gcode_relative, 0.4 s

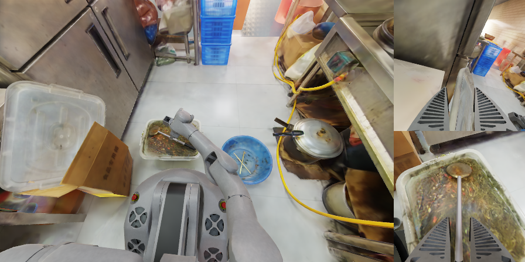R 567 101 325, 15 36 -92, 92 -38 0, 44. L 393 649 848, 90 -16 -41, -2 -95 33, 59. Camera 125 -138 1208, 48 7 -87, 7 -100 -4

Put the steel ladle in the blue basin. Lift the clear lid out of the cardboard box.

T1 G91 G1 X1.0 Y6.0 Z-21.8 A-0.4 B0.5 C-0.1 S44.6
T2 G91 G1 X29.3 Y2.0 Z-10.5 A-1.2 B0.8 C0.2 S60.1
